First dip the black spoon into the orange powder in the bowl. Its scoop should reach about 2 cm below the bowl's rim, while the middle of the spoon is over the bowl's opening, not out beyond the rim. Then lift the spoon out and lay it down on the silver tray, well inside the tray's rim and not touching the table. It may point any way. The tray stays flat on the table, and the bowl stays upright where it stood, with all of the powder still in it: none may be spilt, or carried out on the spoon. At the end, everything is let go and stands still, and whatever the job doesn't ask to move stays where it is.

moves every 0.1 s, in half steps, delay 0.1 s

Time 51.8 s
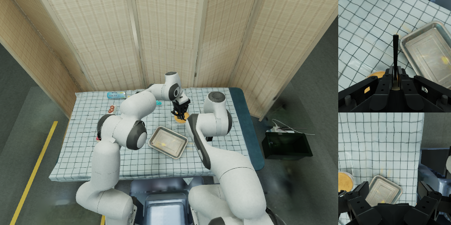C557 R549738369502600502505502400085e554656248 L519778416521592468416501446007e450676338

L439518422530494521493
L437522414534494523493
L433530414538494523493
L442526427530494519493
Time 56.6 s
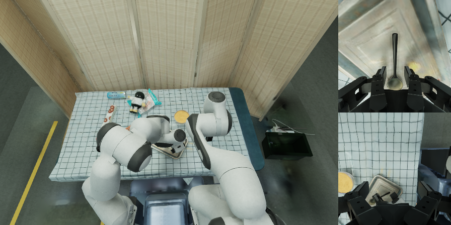C557 R549738369502600502505502400085e554656248 L496809388480593532415500447034e458663317

L505422490500500502529
L505394484498500502521
L506372478496500504538
L504362474496502504533
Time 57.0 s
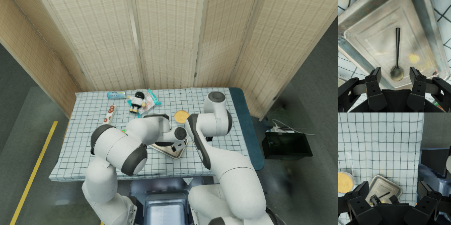C557 R549738369502600502505502400085e554656248 L498799388481592533416502446056e454659312

L498398476496502504524
L494440479496502502516
L492480481494502501507
L491504483492502503500
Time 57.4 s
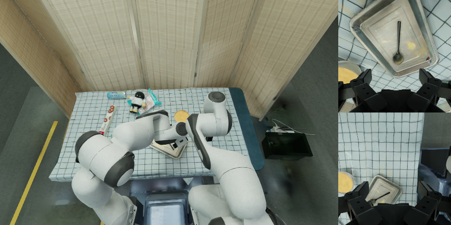C557 R549738369502600502505502400085e554656248 L499783387481592535416503446085e446653303

L495512488492502503500
L497508492492500503500
L500506496494500503500
hold
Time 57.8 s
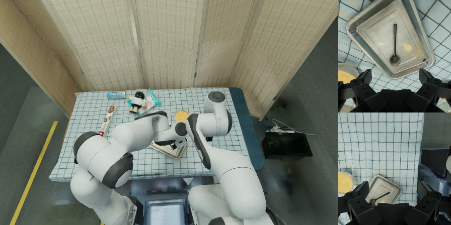C557 R549738369502600502505502400085e554656248 L498784385481593532416501446085e445652302

L503502506
L503500508
L503500508
L503500506
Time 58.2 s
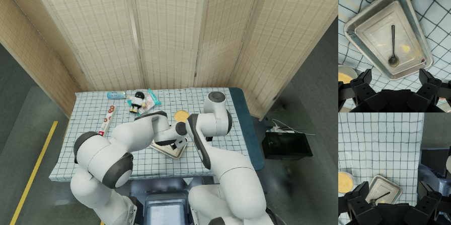C557 R549738369502600502505502400085e554656248 L497784385480593531415500447085e445653302

L504502504
L504502502
hold
hold
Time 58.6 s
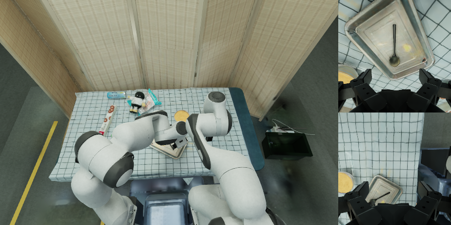C557 R549738369502600502505502400085e554656248 L498784385480593531415499447085e446653302

hold
hold
hold
hold
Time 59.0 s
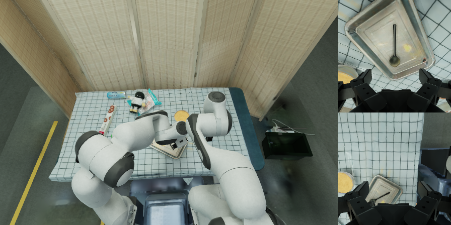C557 R549738369502600502505502400085e554656248 L498785385480593531415499447085e446653303

hold
hold
hold
hold
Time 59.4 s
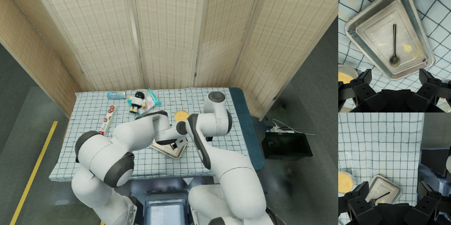C557 R549738369502600502505502400085e554656248 L498785385480593531415499447085e446653303

hold
hold
hold
hold
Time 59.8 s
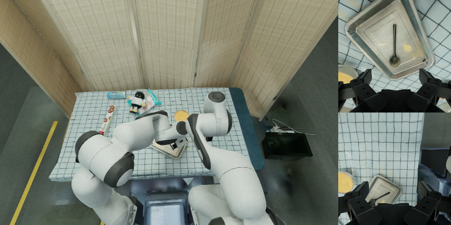C557 R549738369502600502505502400085e554656248 L498785385480593531415499447085e446653303

done
